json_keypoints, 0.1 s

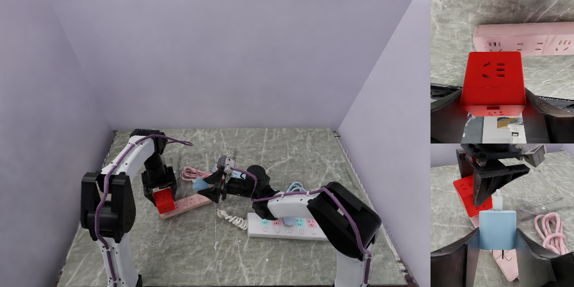R 327 106 146, 22 98 -2, 98 -22 -1, 42. L 303 243 99, -18 -7 -98, 32 -95 0, 60. Camera -74 60 823, 66 0 -75, 0 -100 0
{"right": {"points": [300.7, -11.1, 148.6, 296.9, 112.7, 146.0, 357.0, 99.2, 145.5]}, "left": {"points": [324.8, 251.4, 216.9, 315.9, 205.7, 99.3, 290.0, 281.2, 99.0]}}

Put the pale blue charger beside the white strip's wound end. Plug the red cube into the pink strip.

{"right": {"points": [300.9, -11.0, 148.4, 317.4, 108.3, 145.7, 336.9, 103.9, 145.5]}, "left": {"points": [323.8, 252.5, 214.1, 309.1, 225.6, 96.5, 296.2, 262.1, 96.1]}}
